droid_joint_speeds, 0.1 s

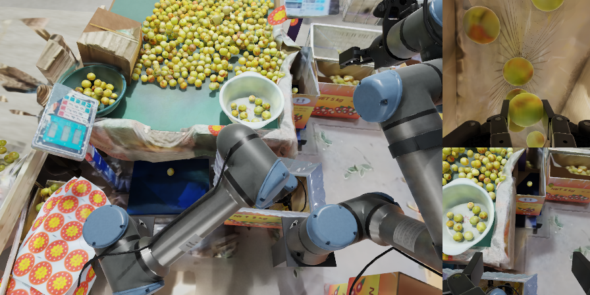R joints -72 -53 -111 -76 81 14, 374 -368 835, 52 1 -86, 0 -100 0, 88. L joints -145 -159 -94 -32 97 25, 219 -190 64, -6 29 -95, -99 -13 2, 34. Camera -172 15 1333, 50 -2 -87, 0 -100 2

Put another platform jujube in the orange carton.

[0.00, 0.00, 0.00, 0.00, 0.00, 0.00, 0.00, 0.00, -0.03, 0.03, 0.01, 0.00, 0.00, 1.00]
